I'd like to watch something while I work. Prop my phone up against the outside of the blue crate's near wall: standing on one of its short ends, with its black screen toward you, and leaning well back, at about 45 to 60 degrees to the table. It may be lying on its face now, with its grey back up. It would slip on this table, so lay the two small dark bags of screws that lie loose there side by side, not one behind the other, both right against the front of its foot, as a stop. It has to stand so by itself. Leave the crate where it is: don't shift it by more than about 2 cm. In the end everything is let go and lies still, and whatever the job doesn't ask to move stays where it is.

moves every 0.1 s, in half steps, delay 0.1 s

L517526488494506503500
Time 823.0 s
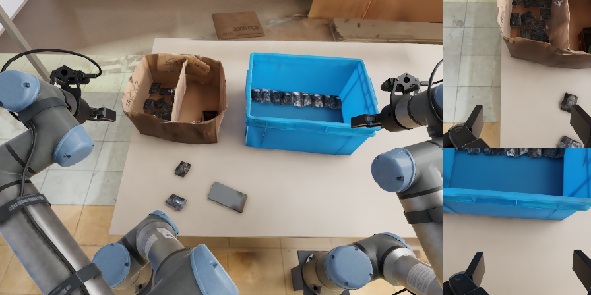C558 R617653369500589546600500500088 L413653373502587549600498499087

L536554479488512503500
L565596462480520506500
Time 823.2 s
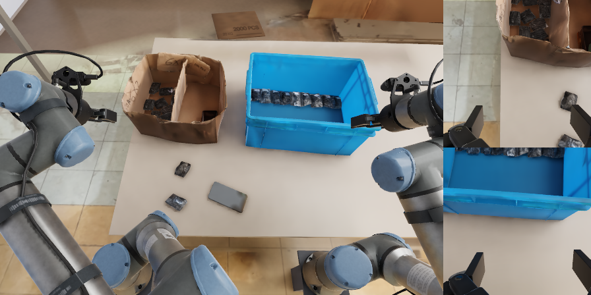C558 R617653369500589546600500500088 L413653372502588548600498498087

L580616453477526508500
L589632446473530508500
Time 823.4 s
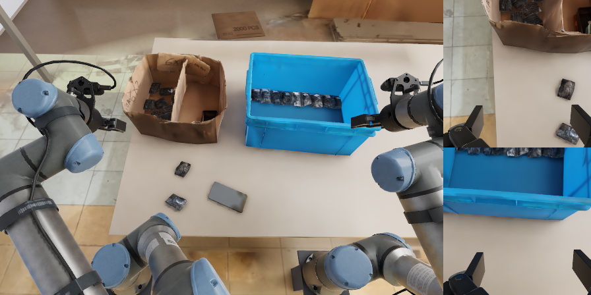C558 R617653369500589546600500500088 L420664368504591541600500490087

L589632446473530508500
L589632446473528508500
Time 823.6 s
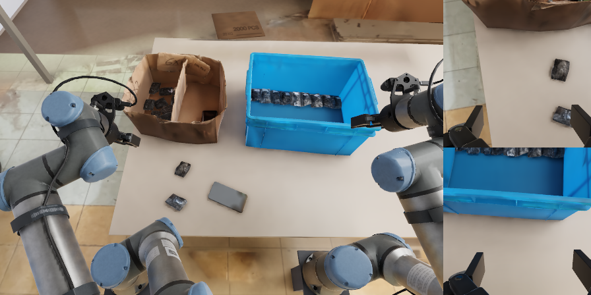C558 R617653369500589546600500500088 L429676363505594532598502481087

L589632446473528508500
L587632446473528508500
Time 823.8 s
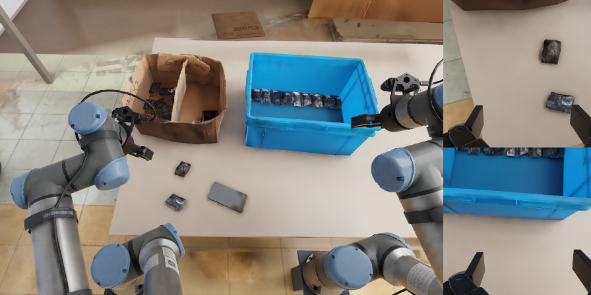C558 R617653369500589546600500500088 L437688358505597524596502472087

L587632446473528508500
L584636448475526508500
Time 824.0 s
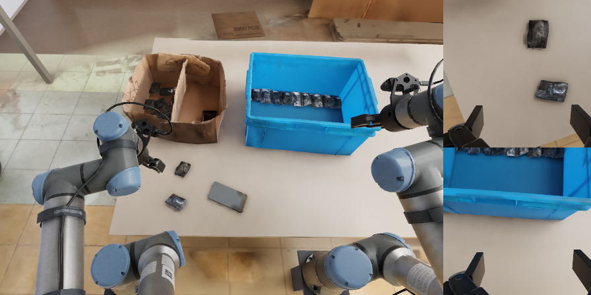C558 R617653369500589546600500500088 L445700353504599515593502463087

L580640451477524508500
L563650462484518505500
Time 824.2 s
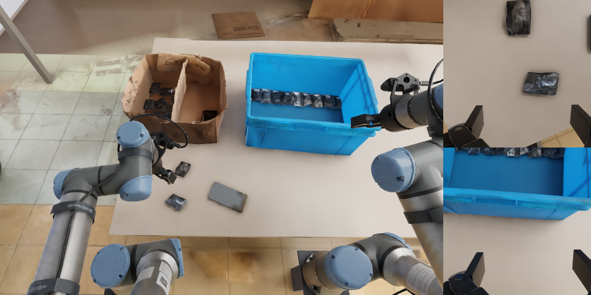C558 R617653369500589546600500500088 L453712349502600507589501455087

L549656469488512503500
L530632481494504503500
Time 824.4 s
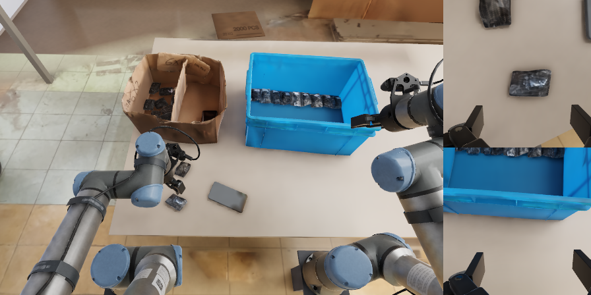C558 R617653369500589546600500500088 L458726345501600502587500450087

L521604486
L508552495
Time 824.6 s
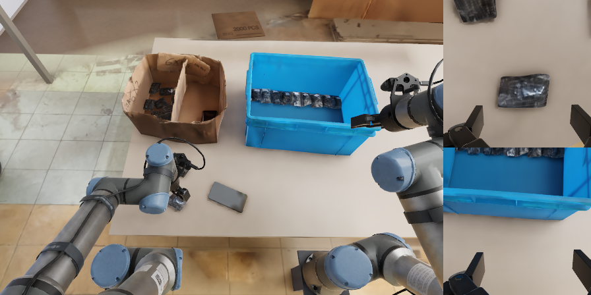C558 R617653369500589546600500500088 L461738344500600500586500449087

L502524496
hold
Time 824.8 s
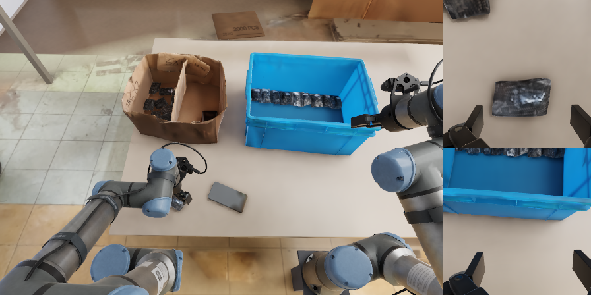C558 R617653369500589546600500500088 L462743343500600500586500449087

hold
L496510500500512500500
L490520499500526500500
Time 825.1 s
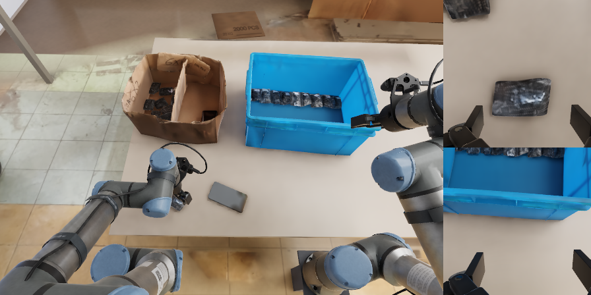C558 R617653369500589546600500500088 L462743343500600500586500449087

L492536499500524500500
L496546498500512500500
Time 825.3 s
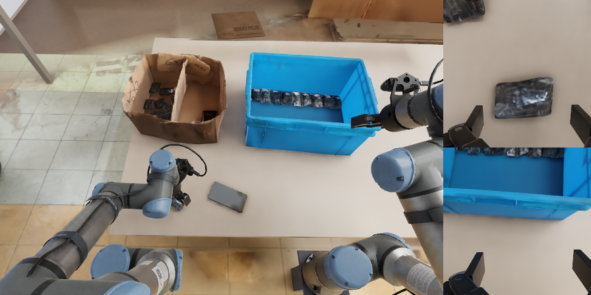C558 R617653369500589546600500500088 L461745343500600500581500441087

L500542500
L500532500
